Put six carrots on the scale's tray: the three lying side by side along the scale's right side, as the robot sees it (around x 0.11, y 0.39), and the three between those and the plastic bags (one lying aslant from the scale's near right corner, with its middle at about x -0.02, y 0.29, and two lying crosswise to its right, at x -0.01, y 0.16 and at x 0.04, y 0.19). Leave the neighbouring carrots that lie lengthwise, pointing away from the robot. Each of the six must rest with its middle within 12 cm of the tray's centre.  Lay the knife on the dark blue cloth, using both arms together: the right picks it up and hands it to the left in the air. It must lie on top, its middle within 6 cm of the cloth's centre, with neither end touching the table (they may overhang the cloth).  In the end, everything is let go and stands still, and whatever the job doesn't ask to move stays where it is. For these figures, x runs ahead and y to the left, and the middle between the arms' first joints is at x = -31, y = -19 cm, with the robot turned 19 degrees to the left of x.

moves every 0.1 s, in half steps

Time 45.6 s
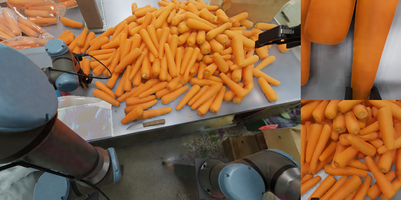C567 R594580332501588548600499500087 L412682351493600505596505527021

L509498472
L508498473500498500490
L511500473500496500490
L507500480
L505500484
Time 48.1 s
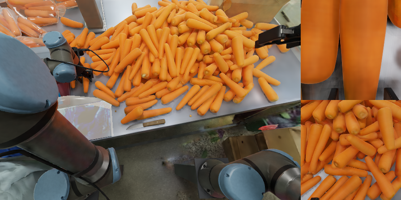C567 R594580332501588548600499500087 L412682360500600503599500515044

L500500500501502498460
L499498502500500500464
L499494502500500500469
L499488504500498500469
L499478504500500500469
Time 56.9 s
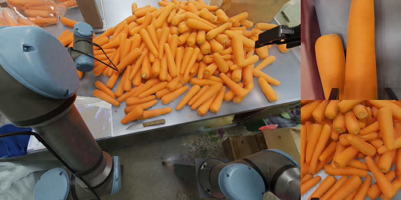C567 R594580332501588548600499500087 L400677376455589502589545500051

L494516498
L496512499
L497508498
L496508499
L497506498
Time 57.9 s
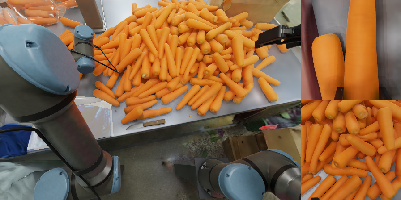C567 R594580332501588548600499500087 L399679376454589501589546500040

L500492500500500500460
L503482500
L504472501
L506466502
L506466502
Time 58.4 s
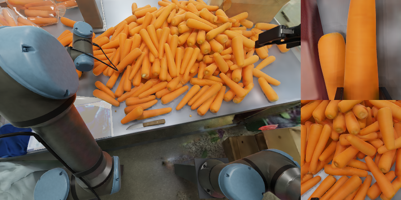C567 R594580332501588548600499500087 L399675376454589501589546500040

L504478501
L502488501
hold
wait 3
L498460493
L493378470
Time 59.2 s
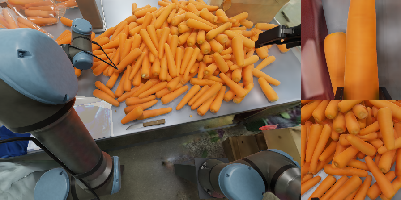C567 R594580332501588548600499500087 L400672376454589501589546500040

L492306441500498500490
L494320438
L498404463
L498476489
hold
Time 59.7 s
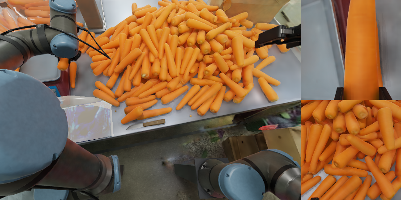C567 R594580332501588548600499500087 L399643366454589501589546501040

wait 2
L475502503500498500490
L411504505500492500490
L326504504501486498490
L260504489501480498490
L240504469500480500490
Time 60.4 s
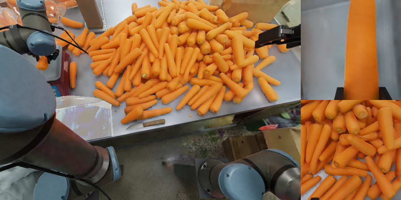C567 R594580332501588548600499500087 L367644366455589497589545509040

L267506454499482502490
L339504458500488500490
L424504478500494500490
L482502494
hold
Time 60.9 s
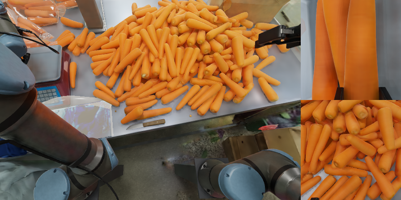C567 R594580332501588548600499500087 L340644359455589493588546515040

hold
hold
L502512501
L502522501
L502524501
L500522500
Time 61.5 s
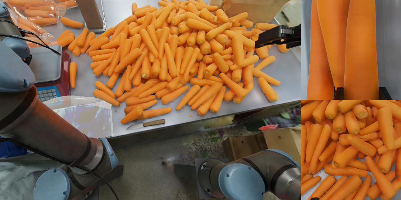C567 R594580332501588548600499500087 L340647360455589494588546515040

L500520500
L501520498
L501514498
L501510498500500500514
L500506500500500500510
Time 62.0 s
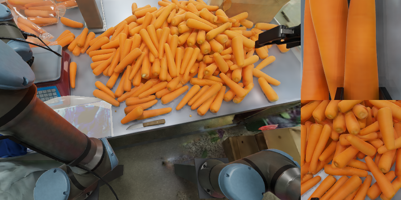C567 R594580332501588548600499500087 L340650360455589494588546515042

L500504500500500500510
L500500500500500500507
L503488500
L504476501
L507466500
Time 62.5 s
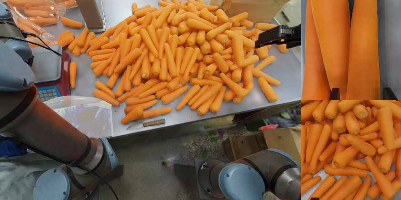C567 R594580332501588548600499500087 L341648360455589493588546515050

L504472501
L504474501500500500494
L504472501500500500494
L504478501500500500494
L502488501
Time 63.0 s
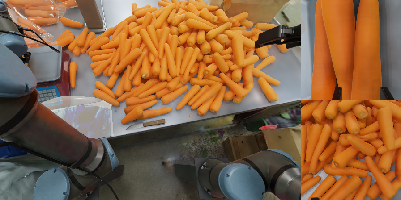C567 R594580332501588548600499500087 L342643360455589493588546515044

hold
hold
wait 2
L522502517
L579506555
L654514599499498502500
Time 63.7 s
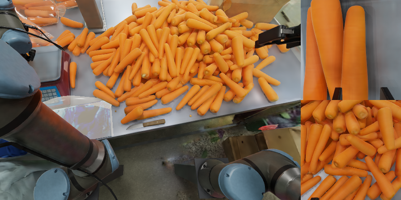C567 R594580332501588548600499500087 L350643366455589493588546515044

L714516622498498503500
L738518613498500506500
L720514587500502507500
L657510551500502507500
L573504523
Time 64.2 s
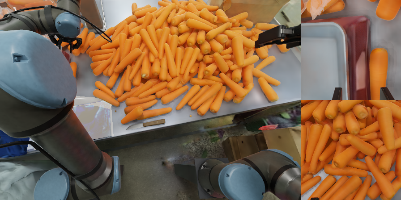C567 R594580332501588548600499500087 L393646385451587493586550515044

L516502505
hold
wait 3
L497552508498498509500
L493648512494498528500
L496688509491498536500
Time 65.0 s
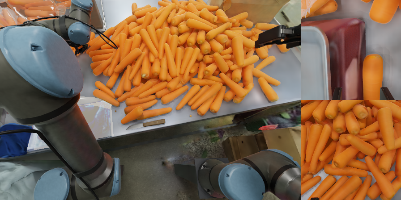C567 R594580332501588548600499500087 L394661388442581490580559514044

L500624500493500525500
L501536498497500508500
hold
hold
hold
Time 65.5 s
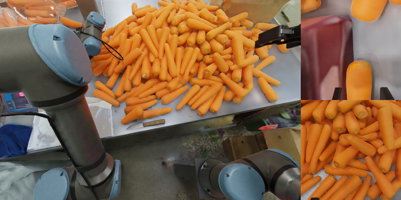C567 R594580332501588548600499500087 L394671388437577488575564513044

hold
L494508501499498502500
L486518502498496503500
L483522502498496503500
L480522500
L481520498
L481522496
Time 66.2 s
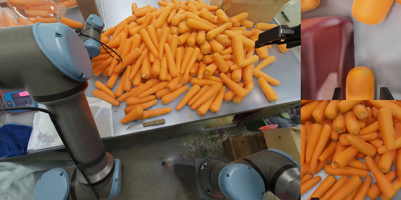C567 R594580332501588548600499500087 L391675388436576487574565514044

L488516496
L488516496
L488514496
L488512496
L492510497
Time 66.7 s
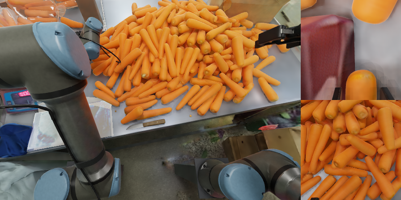C567 R594580332501588548600499500087 L388678387436576487574565514044

L494510498
L495510496
L495506496
L497504498499500502460
L497504498499500502460
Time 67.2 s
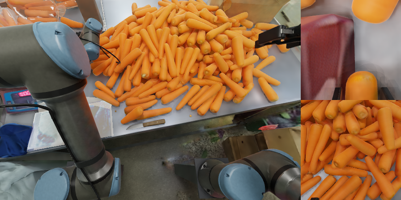C567 R594580332501588548600499500087 L388679387436575487574566514039

L498504499500500500460
L498500499500500500467
L501496498500500500467
L501492498500498500467
L503482500
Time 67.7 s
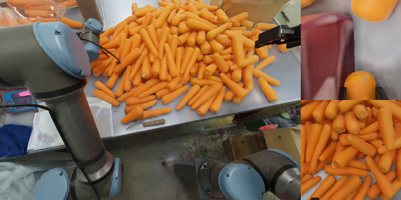C567 R594580332501588548600499500087 L388679387436575486574566514034

L506472502
L509466504
L511466506
L506478505
L503488502
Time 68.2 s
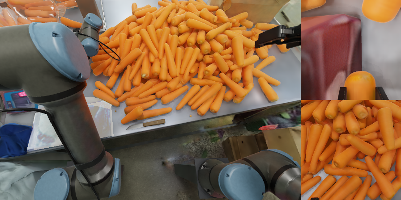C567 R594580332501588548600499500087 L389673387436575486574566514034

L502496501
L502496501
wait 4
L515462494
L543378473
L569304445
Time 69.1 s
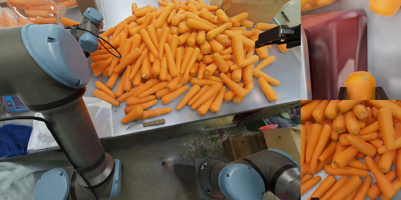C567 R594580332501588548600499500087 L392666386436575486574566514034

L565316441
L535402464
L510476490
hold
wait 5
L477500507
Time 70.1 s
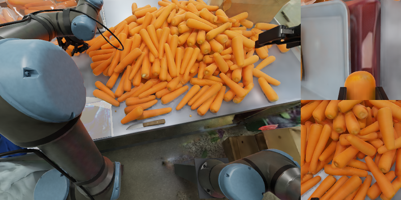C567 R594580332501588548600499500087 L400643378436575486574566514034

L419504524
L340506539500500497490
L279508541
L257504526
L278504508500502503490
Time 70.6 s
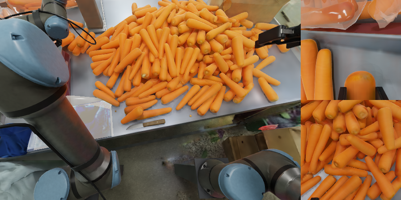C567 R594580332501588548600499500087 L360644385437576486575565514034

L344500494
L426502494
L480500497
hold
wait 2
L501512498
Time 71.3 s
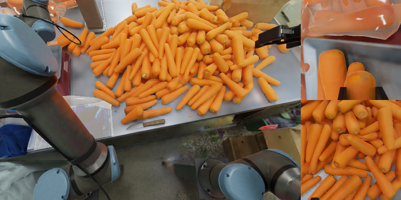C567 R594580332501588548600499500087 L346644385436575487574566514034

L501524498
L501524498
L501520498
L501518498
L501520498
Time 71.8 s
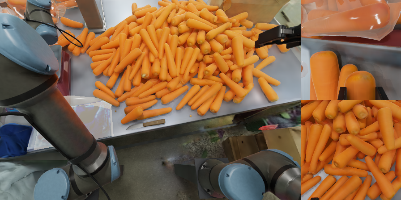C567 R594580332501588548600499500087 L346648385436575487574566514034

L500516500
L501510498500500500514
L501506498500500500507
L501502498500500500507
hold
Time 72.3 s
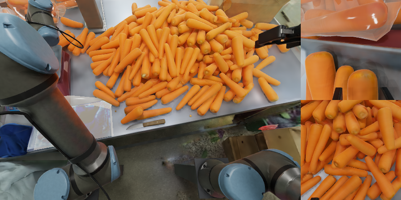C567 R594580332501588548600499500087 L346650385436575487574566514044

L504488501
L507476500
L510466503
L510464503
L509468502
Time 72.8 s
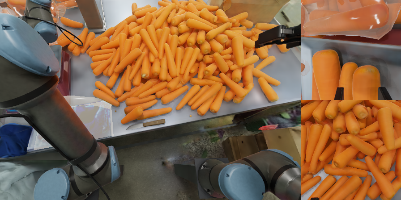C567 R594580332501588548600499500087 L347646385436576487574566514040

L509468502499500502514
L509470502499500502514
L506478502500500500513
L502488501
L502496501
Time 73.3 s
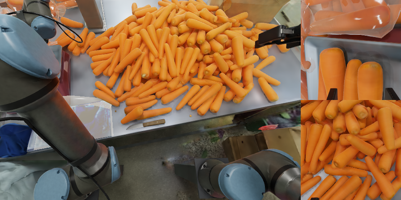C567 R594580332501588548600499500087 L349641385436575487574566513054

L500496500
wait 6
L504500498498504499500
L520502493498512496500
L543506483496524492500
L568508474496536489500
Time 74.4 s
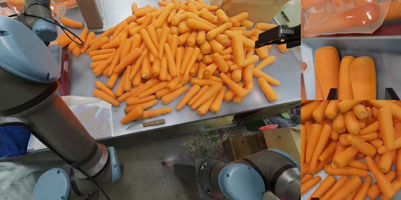C567 R594580332501588548600499500087 L353641383437577492577563505054

L582510464492546487500
L595510457492554487500
L603512450493560490500
L608512447493562492500
L605512444495562496500
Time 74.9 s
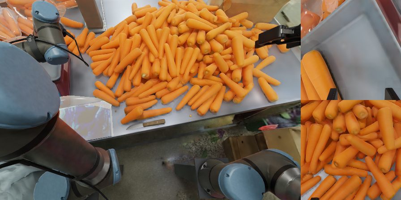C567 R594580332501588548600499500087 L375644372445582513576556467054

L597510445497558498500
L583510450497552500500
L565508461497540500500
L541506476499524502500
L518502489500510500500
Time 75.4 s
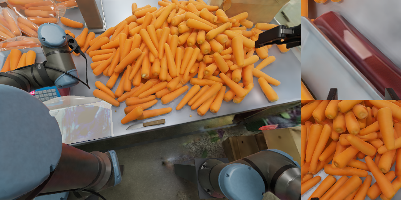C567 R594580332501588548600499500087 L390645363452583529562555444054

L506500499
hold
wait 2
L501502498500502500500
L506508495496508499500
L511516488491516498500
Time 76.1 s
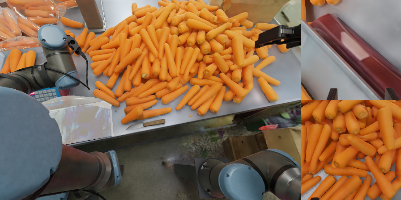C567 R594580332501588548600499500087 L392646363453583529560554441054

L516526482486524495500
L522532474483530492500
L529538469482536491500
L535540464480542490500
L540544460481548488500
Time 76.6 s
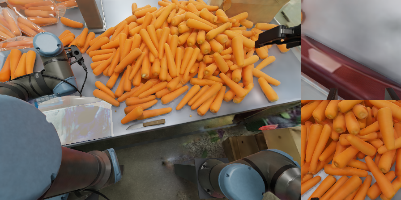C567 R594580332501588548600499500087 L397653357465589529546543423054

L546544459482554487500
L551544459485556486500
L555540457488558486500
L558538456490558487500
L560534457494558488500
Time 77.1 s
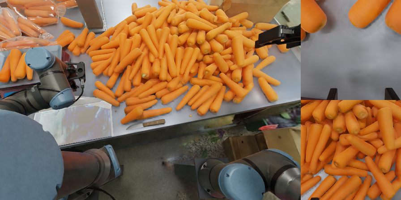C567 R594580332501588548600499500087 L410663347490595529507529405054

L560530460497556488500
L561524463502554487500
L558520466504552488500
L553518470506548489500
L548514473507542490500
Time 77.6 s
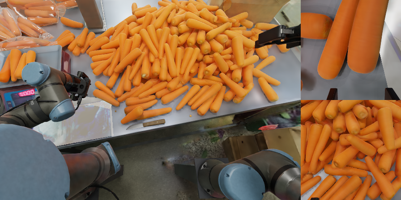C567 R594580332501588548600499500087 L422668340509595530473532409054

L541510479509534492500
L535506484508528493500
L525504487505520496500
L516504492504512498500
L506502495
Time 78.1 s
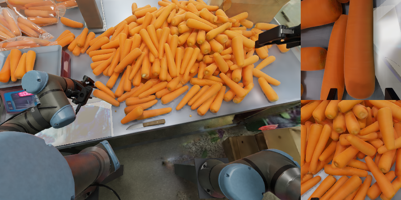C567 R594580332501588548600499500087 L430669336520592532457538418054

hold
hold
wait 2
L502512504
L504524508
L507532510501500498500
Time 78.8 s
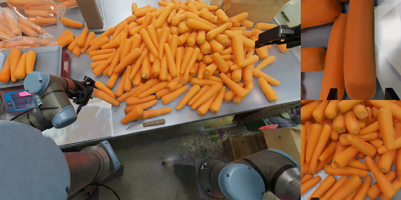C567 R594580332501588548600499500087 L430672337520592533456539419054

L507530508
L507528508504500498500
L505524506
L505522506
L505518506
